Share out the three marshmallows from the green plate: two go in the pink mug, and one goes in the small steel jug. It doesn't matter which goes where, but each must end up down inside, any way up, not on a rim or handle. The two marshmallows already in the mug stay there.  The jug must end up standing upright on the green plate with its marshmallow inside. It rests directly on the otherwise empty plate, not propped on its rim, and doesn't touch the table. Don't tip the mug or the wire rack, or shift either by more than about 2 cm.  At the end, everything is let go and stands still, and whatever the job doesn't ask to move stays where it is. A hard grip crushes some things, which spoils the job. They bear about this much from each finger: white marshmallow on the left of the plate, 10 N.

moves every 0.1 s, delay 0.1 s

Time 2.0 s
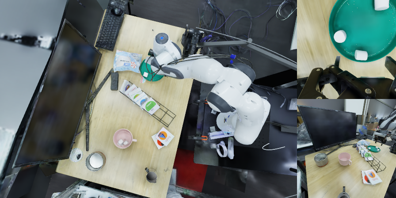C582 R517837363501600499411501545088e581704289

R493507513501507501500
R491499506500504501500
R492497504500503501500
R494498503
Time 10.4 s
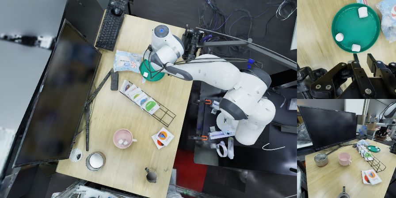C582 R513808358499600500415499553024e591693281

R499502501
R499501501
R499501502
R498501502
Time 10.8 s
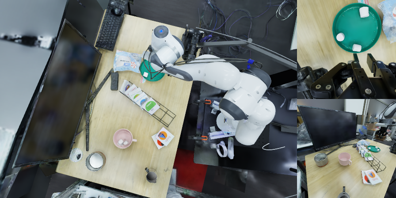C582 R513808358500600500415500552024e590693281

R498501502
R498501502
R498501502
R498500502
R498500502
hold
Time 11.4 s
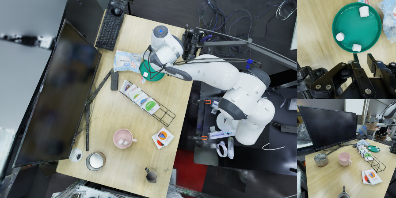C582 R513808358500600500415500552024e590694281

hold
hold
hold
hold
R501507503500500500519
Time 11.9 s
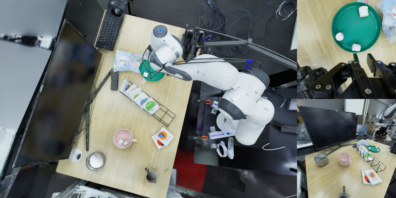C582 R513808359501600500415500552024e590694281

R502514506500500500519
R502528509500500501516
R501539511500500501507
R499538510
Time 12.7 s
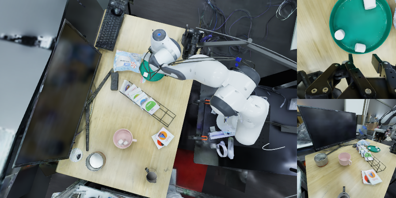C582 R516824362504600501416503554043e583700285

R493526504499499505500
R493522504499499505500
R493520504499499505500
R494518503499499505500
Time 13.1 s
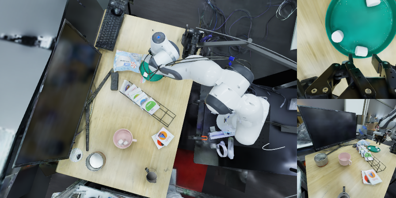C582 R516833363504600500416503554043e580704287

R493516503499499505500
R493513502500499505500
R493512502500498505500
R493511502499498505500
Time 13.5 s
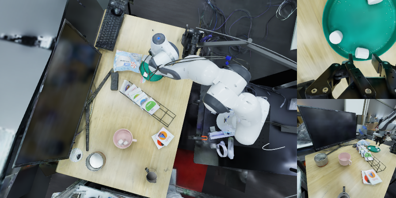C582 R516837363504600501416503555043e578706288

R494511502499499504500
R494511502499499504500
R494508502499499505500
R493506501500499505500
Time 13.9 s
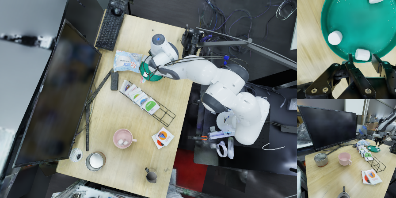C582 R516840363504600500416504554043e577707289

R493503501500499505500
R494502501499499505500
R494501500499499504500
R494501500499499504500
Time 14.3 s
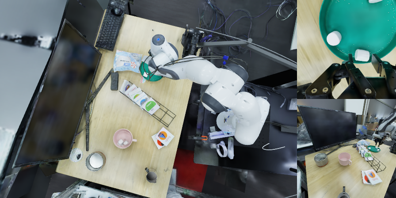C582 R515841363504600500416503555043e577708289

R496501501500499504500
R498501501
hold
R501501498
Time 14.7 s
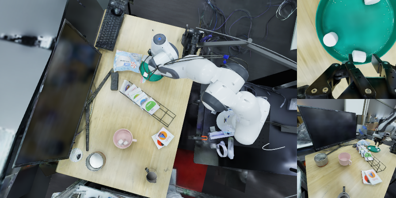C582 R514841364500600500416500554043e577708290

R502501497
R501500497
R502500498
R501499499
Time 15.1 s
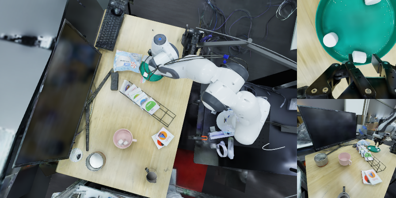C582 R514841364500600500416500554043e578708290

R501498499
R501498499
R501498499
R501498499
R501498499
R500498499
R500498499
R500498499
R501498499
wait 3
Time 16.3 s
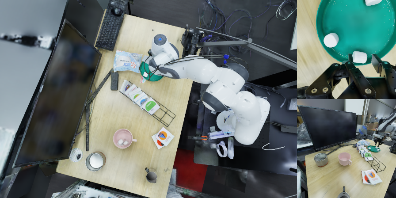C582 R514841363500600500416500554043e578708290

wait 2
R500506502
R499511503
R497516504
R496520505
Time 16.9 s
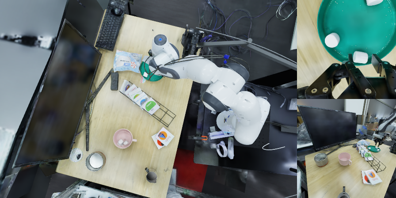C582 R514841363500600500416500554043e578708290

R495518505
R495519504
R495518504
R494518503
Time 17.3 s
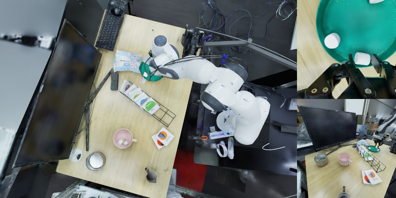C582 R515844363500600500416500554043e577709291

R494515503
R495515504
R496515506
R497515506
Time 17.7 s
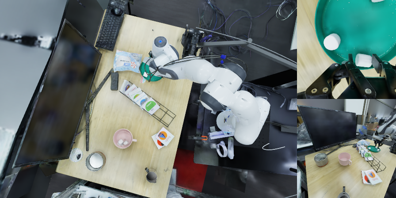C582 R515847363500600501416500554043e576710291

R497513506
R497511506
R496510506
R496509506
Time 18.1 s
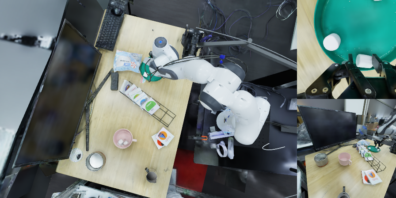C582 R516848363500600501416500554043e576711292

R496508505
R495506504
R495503503
R496501501
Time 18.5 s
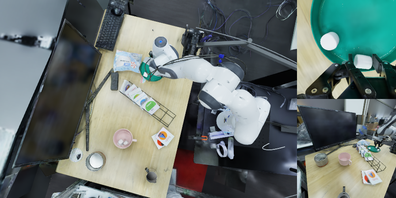C582 R516850365500600500416500554043e575713293

R498499500
hold
R501499499
R502499499
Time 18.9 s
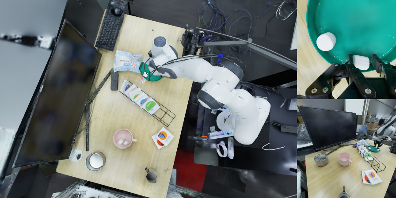C582 R515850365500600501416499554043e575713293

R502499499
R502499499
R502499499
R501499498
R501499498
R501499498
R501499498
R501499498
R501499498
R501499498
R501499498
R501499498
R501499498
R501499499499500499482
R501499499500500499482
R500498500500500500485
R500498501500500500494
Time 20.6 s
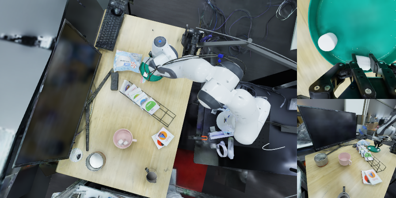C582 R515851365500600500416500554028e575713293

hold
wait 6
R500492499
R499484498
R497468495
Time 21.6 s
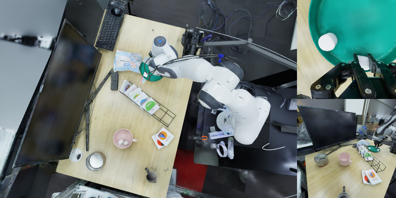C582 R515850364500600500416500554025e575712293

R497455492
R498440490
R500431488
R502427487
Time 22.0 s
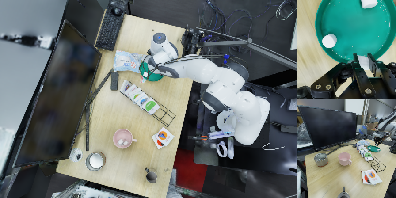C582 R512837363499600498415500553025e579707290

R503428486
R504436488
R505444489502501498500
R505466493502501498500
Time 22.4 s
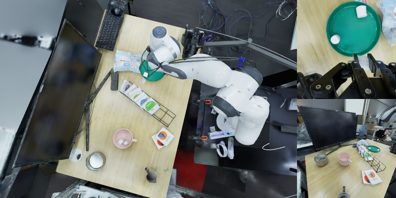C582 R511814360498600498415500552025e586697284

R506485497502502498500
R506499500502502498500
R505506501503502497500
R504506502503502497500
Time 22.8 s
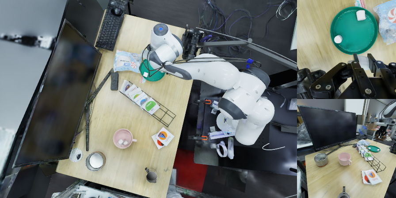C582 R511807358498600497415500553025e590694281

R502504503503501498500
R500503503503501499500
R499502503
R499502504
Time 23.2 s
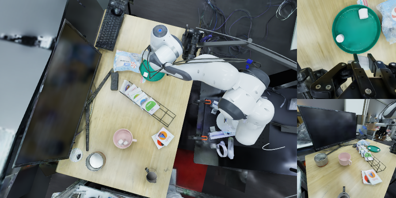C582 R512808358500600499415501553025e590694281

R498501503
R499501502
hold
hold
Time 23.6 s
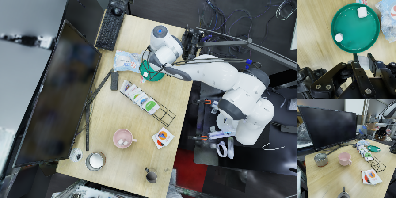C582 R512808358500600500416500554025e590694281

hold
hold
R486502488500497499500e494503498
R451507452500489499500e483508490
R407514397501478498500e467516476
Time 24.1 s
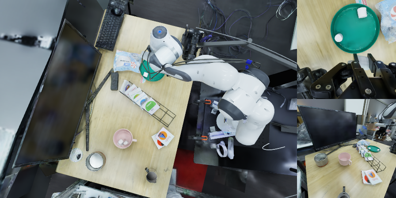C582 R511808357500600501415500552025e589694280

R416514409501481499500e469515480
R397520365501475498500e459523468
R431516409501483499500e470519480
R420520362500476499500e464525467
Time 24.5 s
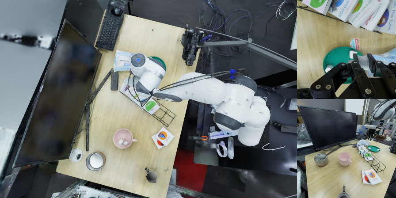C582 R484812322501600502405500531025e581697271

R445514402500483499500e473520477
R440517351499476500500e470525463
R459513394499483500500e478520474
R462515358499479500500e477524463
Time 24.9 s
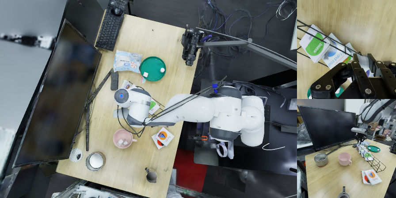C582 R467817281501600502400500509025e574702261

R473515351498479500500e479525461
R481511389499484500500e484521471
R488509418499489499500e487518478
R491504466499495499500e490513492
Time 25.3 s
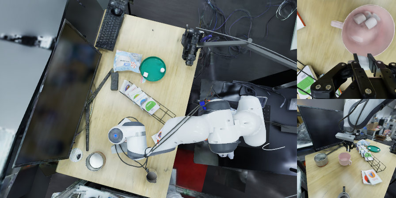C582 R461821238499600501401500488025e570706250

R491501493
R492499505
R494498505
R496498503
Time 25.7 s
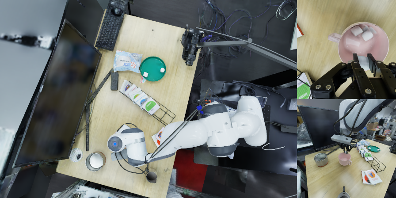C582 R459822232499600501401499486025e568708247

R497499501
R498499500
hold
hold
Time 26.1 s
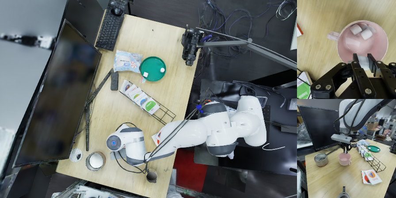C582 R458822233500600501401500487025e568709248

hold
hold
hold
hold
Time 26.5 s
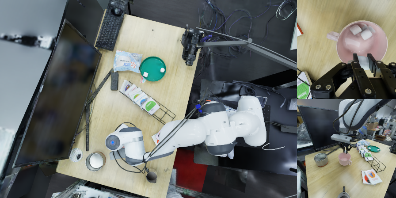C582 R458822233500600500401500486025e567710248

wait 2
R498506496
R495513492
R493521492
R492527493
R492529495
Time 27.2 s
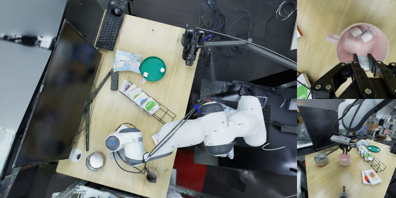C582 R458825231502600500401502485025e566711248

R492527497
R492525497
R492524497501500503500
R494523497501500503500
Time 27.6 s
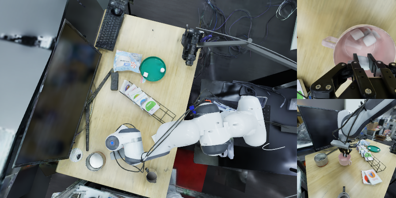C582 R458833231503600500401503485025e563716247

R495523498501500503500
R496522498500501503500
R497520499500501503500
R497514499
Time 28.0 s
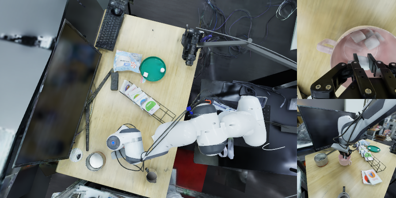C582 R458839231503600500401503485025e561719247

R497508499
R497503499501501503509
R497501499501501503509
R498500499501501502507
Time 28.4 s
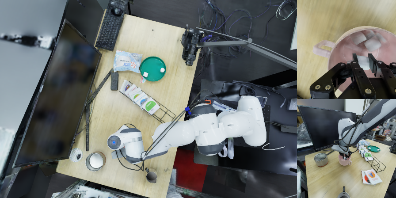C582 R457842231501600499401501485030e560720247

hold
R502501501
R502501502
R502500502
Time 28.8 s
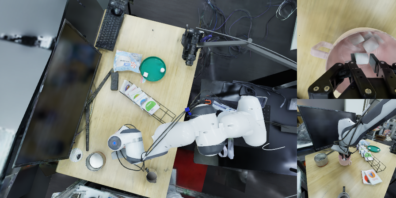C582 R457842230500600500401500485034e560720247

R501499502
hold
hold
R501489500
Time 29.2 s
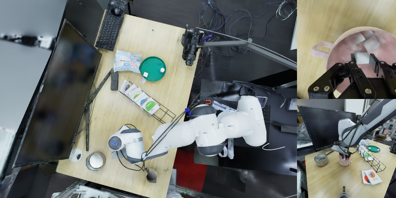C582 R457843231500600500401500485034e560720246

R501480499
R501461500500500500509
R503445501500500499509
R508431507500500498506
R512423511
